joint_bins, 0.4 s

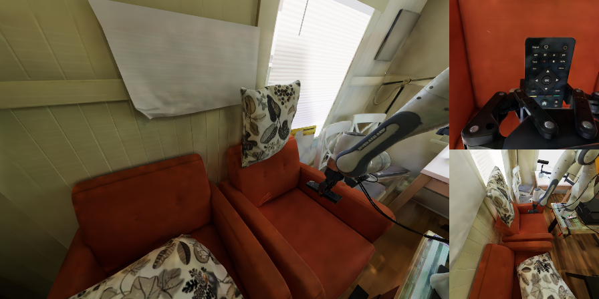R joints -3 19 -6 -146 7 164 -13, 434 -77 -25, -2 1 -100, 3 100 1, 55. Camera 256 663 548, 73 -45 -52, -50 -86 3

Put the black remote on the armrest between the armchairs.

173 118 134 111 118 136 189 46
